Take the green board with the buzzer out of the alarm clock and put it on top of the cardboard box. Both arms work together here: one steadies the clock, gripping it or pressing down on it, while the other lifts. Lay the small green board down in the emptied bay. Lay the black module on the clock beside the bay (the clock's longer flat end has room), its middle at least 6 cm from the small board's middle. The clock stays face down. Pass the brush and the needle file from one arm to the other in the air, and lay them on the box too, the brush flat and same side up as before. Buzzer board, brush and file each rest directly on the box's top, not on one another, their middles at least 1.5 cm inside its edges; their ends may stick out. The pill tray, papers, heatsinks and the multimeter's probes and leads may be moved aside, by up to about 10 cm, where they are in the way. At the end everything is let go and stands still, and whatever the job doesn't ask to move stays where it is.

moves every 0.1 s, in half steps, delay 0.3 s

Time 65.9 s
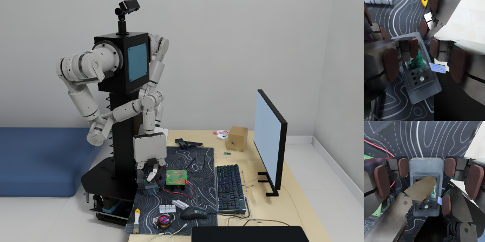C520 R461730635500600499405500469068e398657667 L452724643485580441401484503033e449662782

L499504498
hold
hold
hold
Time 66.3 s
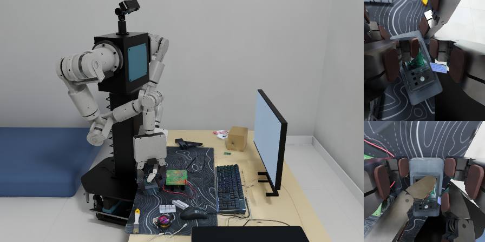C520 R461730635500600499405500469068e398657667 L452725642485580442401484503031e449662782

hold
hold
hold
hold
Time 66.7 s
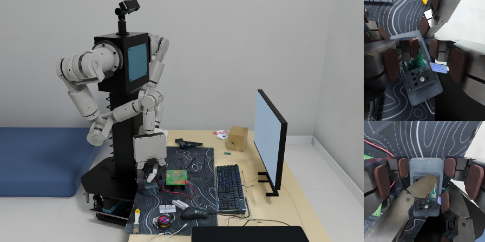C520 R461730635500600499405500469068e398657667 L452725642485580442401484503032e449662782

hold
hold
hold
hold
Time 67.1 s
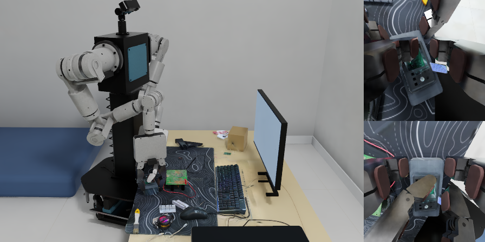C520 R462730635500600499405500469068e398657667 L452725642485580442401484503031e449662782

hold
hold
hold
hold
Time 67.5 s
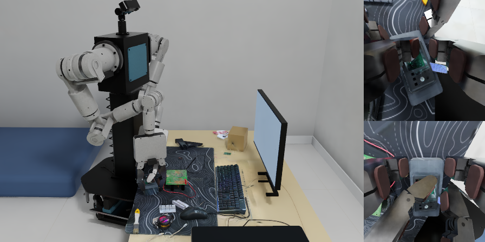C520 R461730635500600499405500469068e398657667 L452725642485580442401484503031e449662782

hold
hold
hold
hold
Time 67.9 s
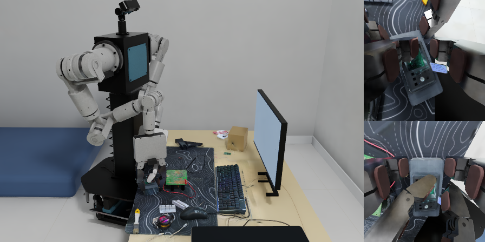C520 R462730635500600499405500469068e398657667 L452725642485580442401484503033e449662782

hold
hold
hold
hold
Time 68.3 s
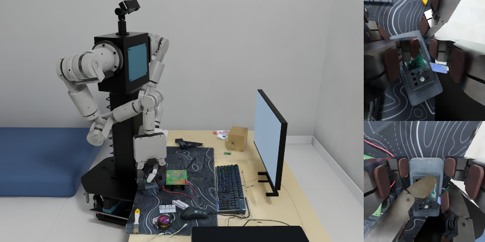C520 R462730635500600499405500469068e398657667 L452725642485580442401484503032e449662782

hold
hold
hold
hold
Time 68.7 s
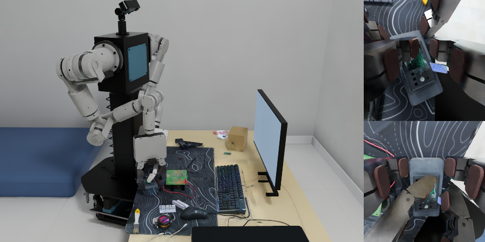C520 R462730635500600499405500469068e398657667 L452725642485580442401484503033e449662782

hold
hold
hold
hold
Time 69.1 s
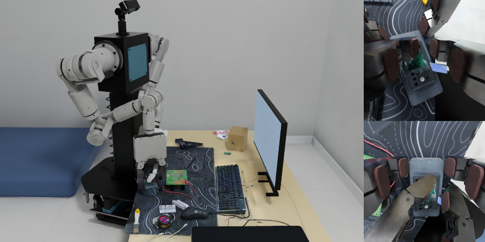C520 R462730635500600499405500469068e398657667 L452725642485580442401484503031e449662782

hold
hold
hold
hold
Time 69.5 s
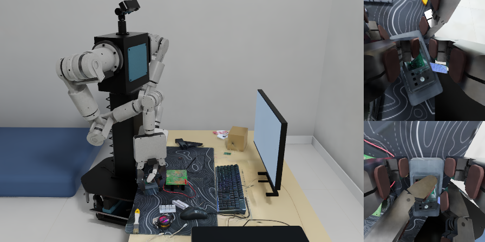C520 R462730635500600499405500469068e398657667 L452725642485580442401484503031e449662782

hold
hold
hold
hold
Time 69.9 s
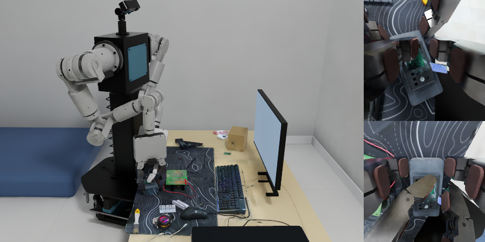C520 R462730635500600499405500469068e398657667 L452725642485580442401484503033e449662782

hold
hold
hold
L499500503500506500500
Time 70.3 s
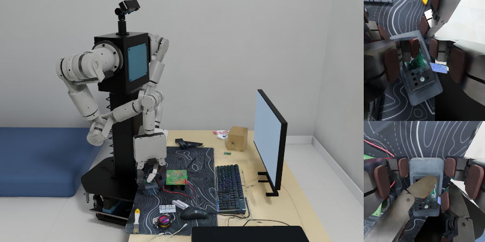C520 R462730635500600499405500469068e398657667 L452725642485580442401484503032e449662782

L499500504500514500500
L501500504500512500500
L501498504500508500500
L499500504
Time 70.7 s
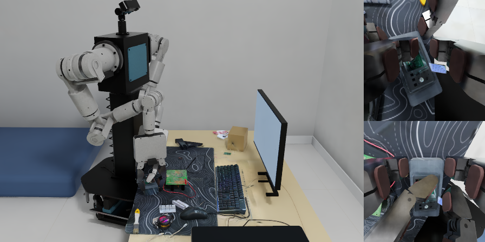C520 R462730635500600499405500469068e398657667 L451725642483580442401484507033e450661782

L502500506
L499500504
hold
hold
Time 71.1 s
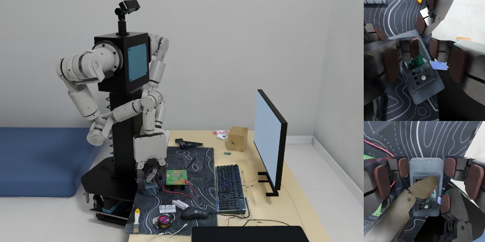C520 R462730635500600499405500469068e398657667 L452725643480580443402484512031e453661782

hold
hold
hold
hold
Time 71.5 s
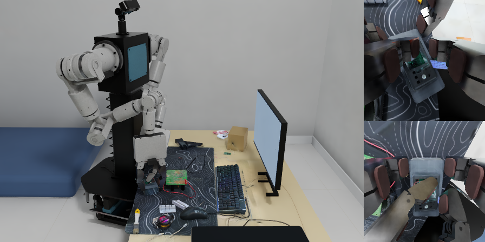C520 R462730635500600499405500469068e398657667 L452725644481580443402484512031e453661782

hold
hold
hold
hold
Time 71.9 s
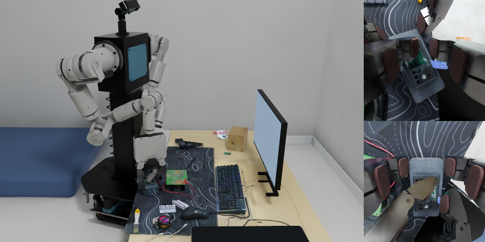C520 R462730635500600499405500469068e398657667 L452725644481580443402484512033e453661782

hold
hold
hold
hold
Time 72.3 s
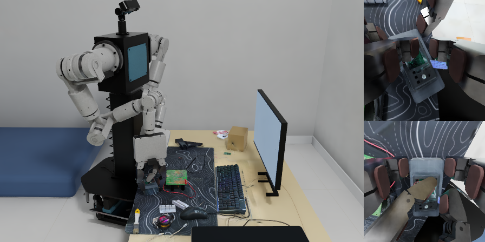C520 R462730635500600499405500469068e398657667 L452725644481580443402484512031e453661782

hold
hold
hold
hold
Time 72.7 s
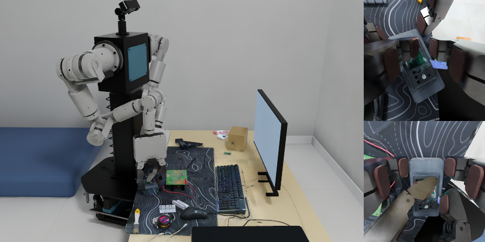C520 R462730635500600499405500469068e398657667 L452725644481580443402484512033e453661782

hold
hold
hold
hold
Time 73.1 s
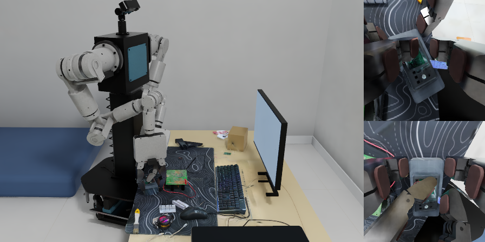C520 R462730635500600499405500469068e398657667 L452725644481580443402484512031e453661782

hold
hold
hold
hold
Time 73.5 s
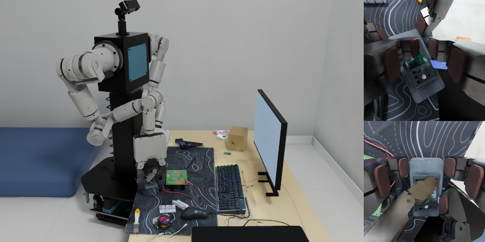C520 R462730635500600499405500469068e398657667 L452725644481580443402484512031e453661782

hold
hold
hold
hold
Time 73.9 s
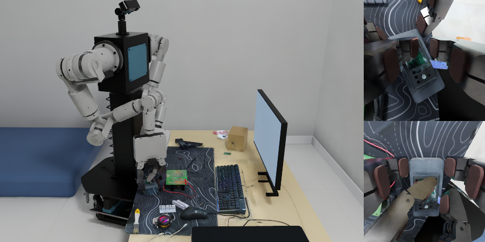C520 R462730635500600499405500469068e398657667 L452725644481580443402484512033e453661782

hold
hold
hold
hold
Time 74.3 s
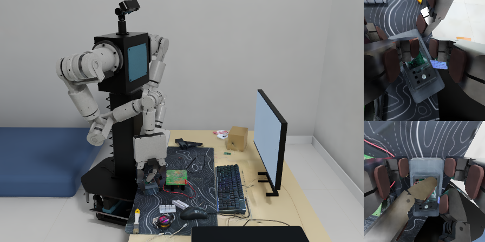C520 R462730635500600499405500469068e398657667 L452725644481580443402484512032e453661782

hold
hold
hold
hold
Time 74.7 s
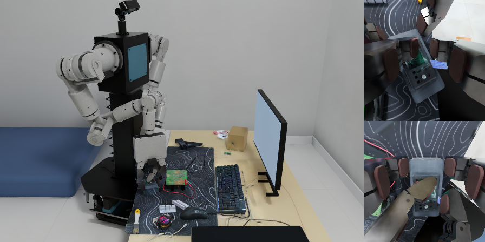C520 R462730635500600499405500469068e398657667 L452725644481580443402484512033e453661782

hold
hold
hold
hold
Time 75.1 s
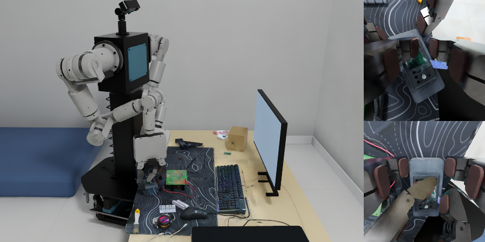C520 R462730635500600499405500469068e398657667 L452725644481580443402484512031e453661782

hold
hold
hold
hold
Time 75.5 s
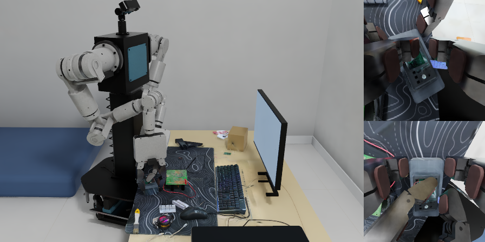C520 R462730635500600499405500469068e398657667 L452725644481580443402484512032e453661782

hold
hold
hold
hold
